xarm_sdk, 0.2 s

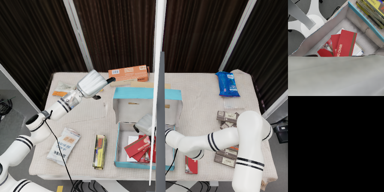R 337 34 177, -33 24 -91, 69 72 -6, 72, tips -22 79 133, -33 138 145, -31 76 88, -43 78 70, -59 76 60. L 500 203 310, 27 -41 -87, 58 -65 49, 86, tips 2 73 138, 15 144 149, 19 75 87, 34 77 76, 49 78 63. Camera -33 17 1200, 49 2 -87, 3 -100 -1
right.set_servo_cartesian([336.5, 34.1, 177.1, -176.2, -23.8, 134.6])
right.set_gripper_position(578)
right.move_thumb(-21.5, 78.6, 132.9)
right.move_index(-33.5, 137.7, 144.7)
right.move_middle(-30.8, 75.9, 88.4)
right.move_ring(-42.9, 78.0, 69.9)
right.move_little(-58.9, 75.9, 60.5)
left.set_servo_cartesian([499.9, 203.4, 309.6, 150.9, 3.7, 39.8])
left.set_gripper_position(700)
left.move_thumb(2.0, 72.9, 138.4)
left.move_index(15.0, 143.9, 149.4)
left.move_middle(19.3, 75.4, 86.8)
left.move_ring(33.9, 76.7, 75.5)
left.move_little(49.0, 78.5, 62.9)

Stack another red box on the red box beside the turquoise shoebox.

right.set_servo_cartesian([341.1, 50.6, 146.2, -176.2, -23.7, 130.1])
right.set_gripper_position(629)
right.move_thumb(-21.5, 78.9, 132.7)
right.move_index(-33.5, 137.1, 144.7)
left.set_servo_cartesian([500.0, 203.5, 309.7, 150.9, 3.7, 39.7])
left.set_gripper_position(735)
left.move_thumb(2.0, 73.1, 138.2)
left.move_index(15.1, 143.1, 149.5)
